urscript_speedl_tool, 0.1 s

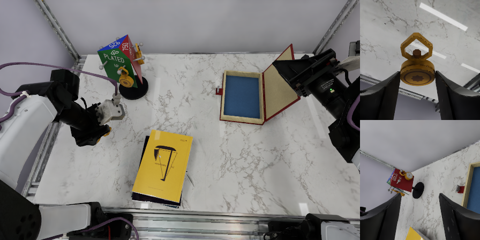R 250 407 378, -37 2 93, 58 79 22, 56. L -312 580 273, 15 98 14, 39 7 -92, 52. Camera 704, -4 87 48, 100 5 0

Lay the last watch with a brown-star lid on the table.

speedl(in_tool([0.102, 0.172, -0.021, -0.18, 0.59, -0.93]), a=5) # right
rq_move(115) # right
speedl(in_tool([-0.048, -0.001, 0.181, -0.12, -0.20, 0.06]), a=5) # left
rq_move(146) # left
